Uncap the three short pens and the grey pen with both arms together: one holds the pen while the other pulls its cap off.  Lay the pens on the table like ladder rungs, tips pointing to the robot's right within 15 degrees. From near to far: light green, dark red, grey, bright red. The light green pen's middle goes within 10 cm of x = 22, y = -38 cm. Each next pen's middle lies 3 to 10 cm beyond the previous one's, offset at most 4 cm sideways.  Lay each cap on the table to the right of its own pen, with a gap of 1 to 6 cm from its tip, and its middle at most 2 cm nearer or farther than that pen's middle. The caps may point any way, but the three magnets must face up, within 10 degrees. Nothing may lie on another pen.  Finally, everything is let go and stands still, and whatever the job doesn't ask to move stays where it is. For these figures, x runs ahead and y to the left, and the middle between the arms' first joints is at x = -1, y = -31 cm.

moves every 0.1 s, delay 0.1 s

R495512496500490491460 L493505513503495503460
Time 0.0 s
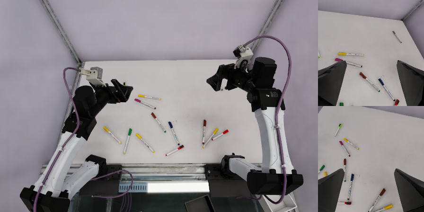C560 R556651373451536579587522544088 L459661368545517588584457466089

R490524492499479482460 L486509526505490507460
R481534493499468477464 L481528540503486511460
R474538495500460475491 L477539550502483514486
R470535496503454478494 L475553556499482516491
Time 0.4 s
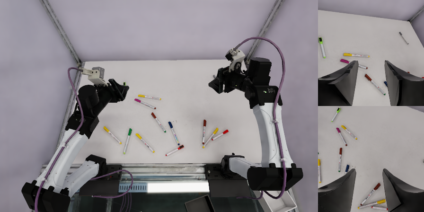C560 R553662373443549566579511560042 L456670375537522591589462473039

R468532496506451481500 L473557557499482517500
R467532496509448486500 L473554556499483517500
R465534495511447490500 L473550556501484517500
R465537496511447496500 L474552556500485517500
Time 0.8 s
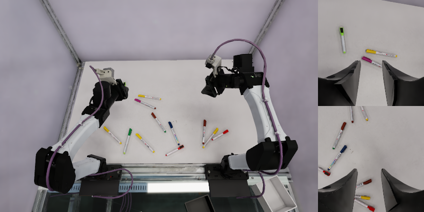C560 R544675374429560536546500589041 L451695390519539590597476490038

R465538497511449501500 L474554555499486517500
R467536501510455505500 L477551554499489516500
R468536503509461509500 L481543555501491513500
R472531500505471509500 L485530549503493510500
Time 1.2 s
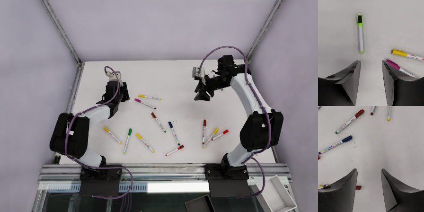C560 R536692374421561506505497600041 L445722401503553585600492501038

R475526497502478509500 L486525541504494507500
R481511495501486508500 L489508529505496505500
R486499495501491507500 L492493522507497503500
R490491495501495507500 L494481519508498502500
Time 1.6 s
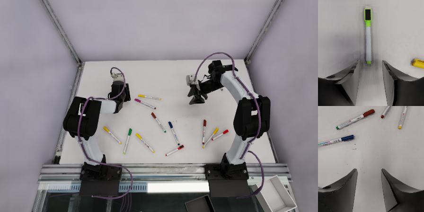C560 R532701375419558494489495599041 L443734406497557582600498504038

R492490494500496506500 L496477519509498501500
R492490494499497505500 L496479517508498501500
R493491494498497505500 L496481516507498501500
R494491495498498504500 L496483514506498501500
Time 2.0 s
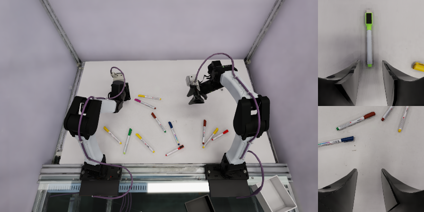C560 R531700375418556493487494599041 L442731409497554584600498505038

R495493497499499503500 L497489509504499500500
R497497498 L498496503
hold
hold
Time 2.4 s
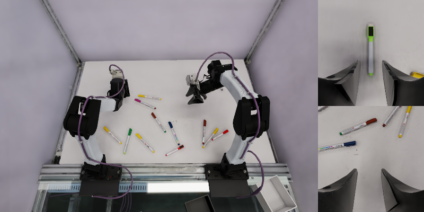C560 R530698374416554491486494599041 L441728412495550586600499506038

L501501498
L501501498
L501502498
L501501498
L501502498
L501501498
L501502498
L501502498
L501509500498500501500
L501516502496500501500
L501524504494500501500
L501530506493500501500
L501527506494500501500
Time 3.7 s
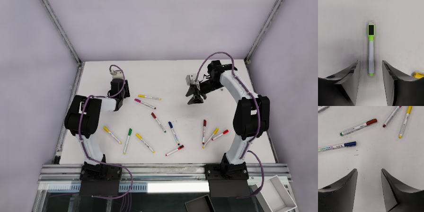C560 R530698374416554491486494599041 L442732412495553585600499506038

L500521504495499501500
L500512504497499501500
L500507504
L500506503
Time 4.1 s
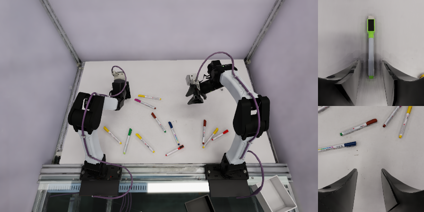C560 R530698374416554491486494599041 L442736413495555583600500506038

L500507502
L500507501
L499507501
L499507501
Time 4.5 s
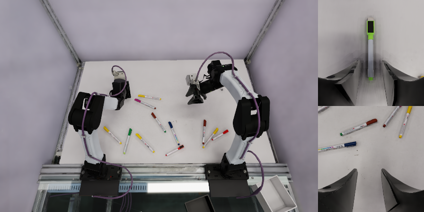C560 R530698374416554491486495599041 L442736414495555583600500506038

L499505499
L499502500
L500500500
hold
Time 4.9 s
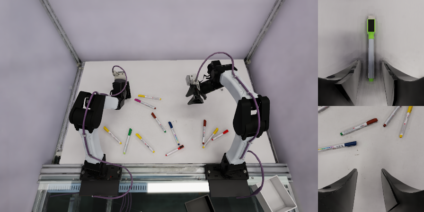C560 R530699374416554491486495599041 L441737413494556582600501507038

hold
hold
hold
L500500500500500499462
L500500500500500499462
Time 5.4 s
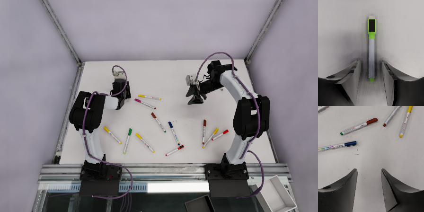C560 R530699374416554491486495599041 L441737414493556582600501507026

L500501499500500499475
L501500499500501499493
L501500500500501499493
L501500499500501500493
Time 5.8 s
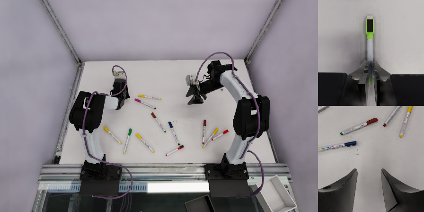C560 R530699374416554491486495599041 L441737413493556582600501507008

R498501502 L501487500503501499493
R496502503 L501473501506501498493
R494504503501501500500 L502462500508501498493
R493505503 L502450498510502497493
R492507503 L520456484504517500493
R491505504 L537469469495532503493
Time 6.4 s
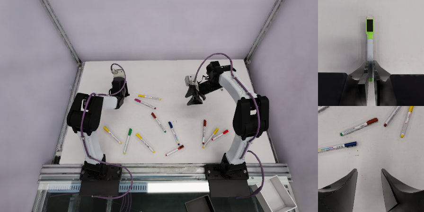C560 R529701373416554491487496599041 L442727414495550586600499506008

R490504504 L556484455490545506493
R490506503 L567493445488553507493
R490506503 L577497439490557506493
R490506503 L579497435492559505493
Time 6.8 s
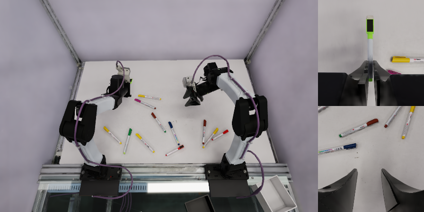C560 R526703373417554491487497599041 L457722404526557578594501467008

R491505503 L578495434495559503493
R491504503503500501500 L577492434497559501493
R492503503503500501500 L577487437500557498493
R492503503503500501500 L577481442502555495493
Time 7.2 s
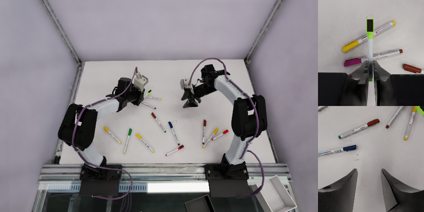C560 R524706373417554490487497599041 L479723387559563550565499424008

R493502503503499501500 L574477451504548493493
R493502502503499501500 L569479458504541493493
R494502502 L557490462502532495493
R495504500501500500500 L546498465500525497493
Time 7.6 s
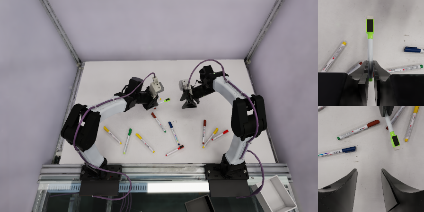C560 R523708372416554490486496599041 L500716377578557525531500405008

R496502501 L528500474499517498493
R497499502 L516498483500511498493
R497498503 L508496491500507498493
R498498503 L505496493500506498493
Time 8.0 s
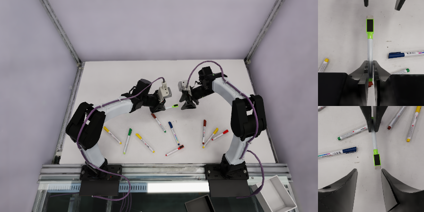C560 R523709372417554490486497599041 L505717372580557517522499402008

R498498503 L505496493500506498493
R498498502 L505496493500505498493
R498498502 L505497494500504498493
R498498502 L504497496500503499493
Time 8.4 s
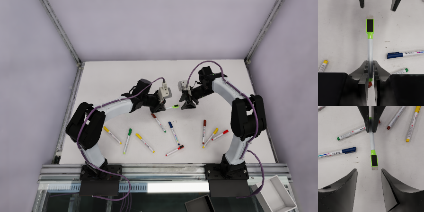C560 R522709372417554490486497599041 L506717371581556515519498402008

R499498501 L503498497
R500498501 L502498498
hold
hold
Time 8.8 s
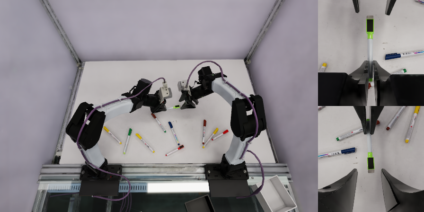C560 R522709372417554491486496599041 L507716370582556513517498401008

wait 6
R495504501500498501500
R490509502499496502500
R487515501498495501500
R484520501496495501500
R486521501496495501500
R489518502496496501500
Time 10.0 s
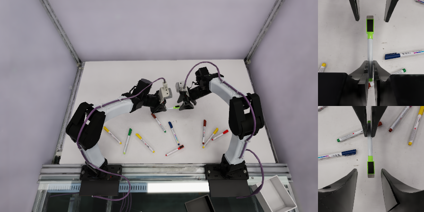C560 R519712371418555486483500599041 L507716370582556513517498401008

R493510503498497502500
R494506504
R495504502
R495504501
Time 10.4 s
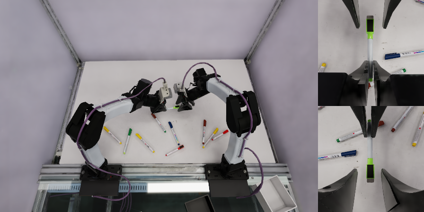C560 R518714372418555485482501598041 L507716370582556513517498401008

R496504501
R496504501
R496504501
R496502500
R497500499
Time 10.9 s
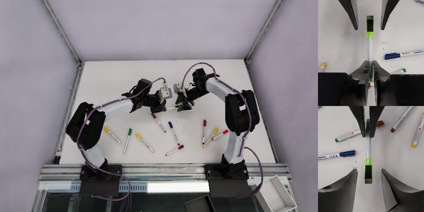C560 R518716372418554483481501598041 L507716370582556513517498401008

R498498499
R499498499
hold
hold
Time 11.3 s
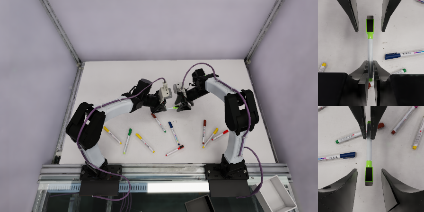C560 R517715372417553483480501598041 L507716370582556513517498401008

hold
R501500500500501499460
R502499500500501499460
R502499500500501499471
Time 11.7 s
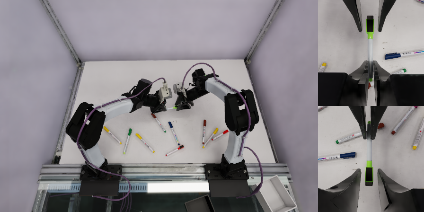C560 R517715372417553483480501598012 L507716370582556513517498401008

R502499500500501499488
R502499500500501499488
R502499500500501499488
R507503502501502497490 L495505499498499502493
R512506504501503495490 L489511498497497504493
R517508506501504493490 L485515497495496506493
R520511507501505491490 L480520495493495508493
R523512508501505489490 L477523494492495509493
R527514509501506488490 L474526491491494510493
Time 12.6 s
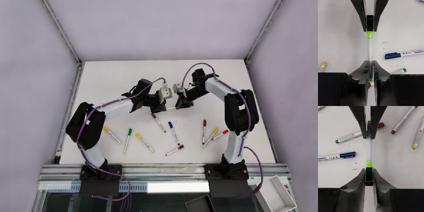C560 R517715372417553483480501598012 L506716370581556513517498401008

R529513509501506489490 L473523491491495509493
R528510509501504492490 L473520490492496508493
R519502503500501498490 L481504494498499502493
R510497498500497502490 L489489499504502496493
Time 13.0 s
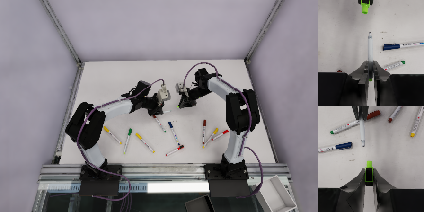C560 R523717375420558487484500599012 L501722367577563512521493402008

R505494496499496504490 L494482501507504493493
R502493495499496506490 L497479503508505491493
R512497499505500506490 L514486504509507490493
R523501504511504505490 L528494505510510490493
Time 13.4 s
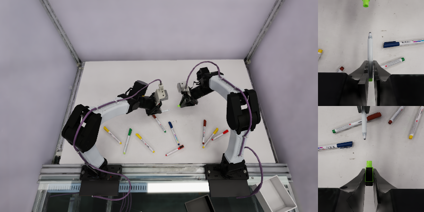C560 R523715375418555485480497598012 L501717368580559514519497402008

R542519492509509502490 L545510499508513492493
R554529480506513500490 L558527493505516494493
R553535474503513500490 L559541488501516497493
R547539473500512499490 L553542490501514498493
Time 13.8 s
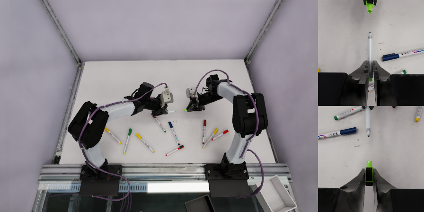C560 R537723368416554495492497600012 L513725365583556505507500400008

R529536485499507500490 L535532498501508498493
R515532494498503500490 L521525504501505497493
R505523501498501500490 L512515507501502497493
R503522500496500500490 L508510508501502497493
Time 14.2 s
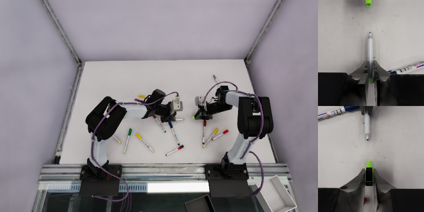C560 R544732365416554499499499600012 L520736363582558499501498400008

R502514499 L507504507501502497493
R502508499 L507501506501502497493
R502504500 L506499505501502497493
R502503501 L505500504501502497493
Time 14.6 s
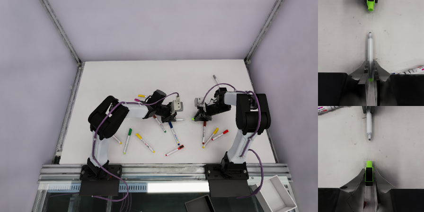C560 R544735365416554498498502600012 L521737364582557499501498400008

R503503501 L505501504501502497493
R502503500 L504501504501502498493
R502502500 L504501503
R501502500 L502499502
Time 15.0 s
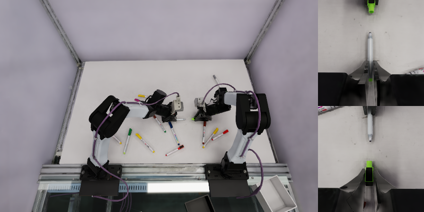C560 R544735365416554498498502600012 L522737364582557499500498400008

L501498501
hold
hold
hold
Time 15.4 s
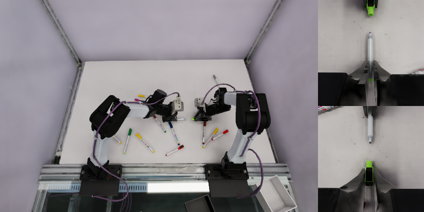C560 R544735365416554497498502600012 L522737364583556498498499400008

hold
R501500500500501499528 L500500500500499500530
R501500500500501499528 L500500500500499500530
R501501500500501499526 L500501500500499500527
R501501499
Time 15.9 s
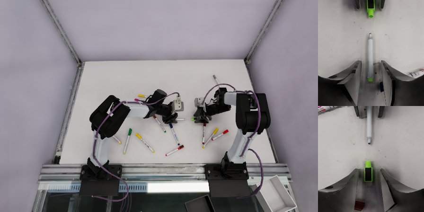C560 R544735365416554498498500600039 L523737364583555498498499400036

R501501498
R501501497 L498502500
R501501496 L498502499
R501491498502500499500 L499489500501499499500
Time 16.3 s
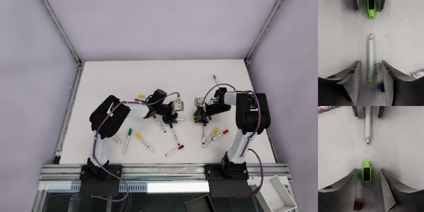C560 R544735365416554499498500600039 L523736365583555498498500400037

R501482499506500499500 L500476500503499497500
R501474499509500499500 L499461501506498495500
R501468500511500499500 L498447502508497493500
R500469495508500500500 L493439500508486494500
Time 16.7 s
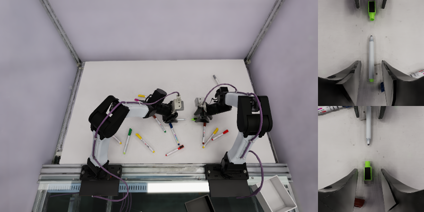C560 R544730366416554503498493600039 L523731365585553500499503400037

R500472488504500500500 L488440498506476497500
R495470480495499500500 L482458475502468497500
R490465475489499501500 L482471454499466496500
R481457478489496501500 L477490435496466493500
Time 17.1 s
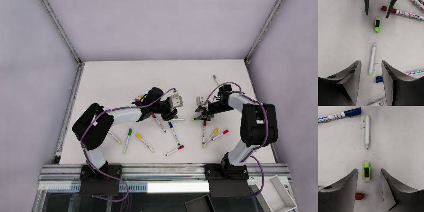C560 R544722363416554505499490600039 L520717358585549520519507402037

R474449484492494501500 L476497433495466490500
R469446488496492501500 L476507433495472489500
R469448489497492501500 L477515432495479489500
R473456490499493501500 L480520442497486492500
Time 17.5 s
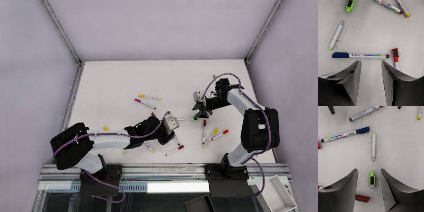C560 R537708361416554497492493599039 L513722329582549531535501406037

R476462491500493501500 L481522453498490495500
R484474492500495501500 L489509480500490495500
R490482495 L495498498501491494500
R495488496 L499491509502491494500
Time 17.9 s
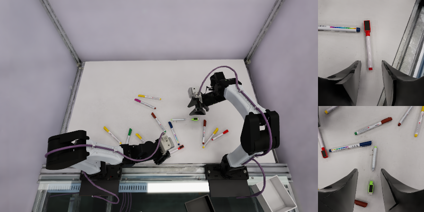C560 R531701359416554493487493599039 L509729315581550531537498407037

R496490497 L498492509502493495500
R496490498 L497495507501494497500
R496490499 L496497507501495498500
R496490499 L496497505501496498500
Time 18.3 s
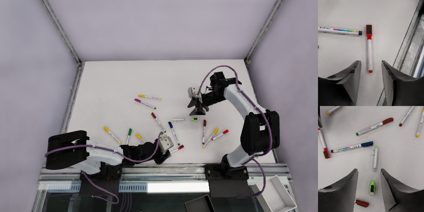C560 R531701359416554492487494599039 L509728317581547535541497409037

R497492499 L498497503
R498495499 L499497502
L501498501
hold
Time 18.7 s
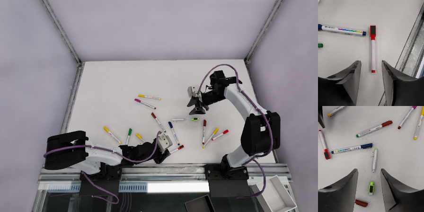C560 R531698359416554492486493599039 L509727318581545538544497410037

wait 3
L503503498500501502500
L507505496
L509512498499500505500
L511519500498499508500
L513521501498500508500
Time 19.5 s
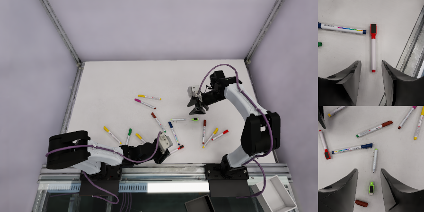C560 R531698359416554492486493599039 L509730318579549538544498410037

L513521502498500508500
L509519501499500507500
L508514501499500506500
L508506501
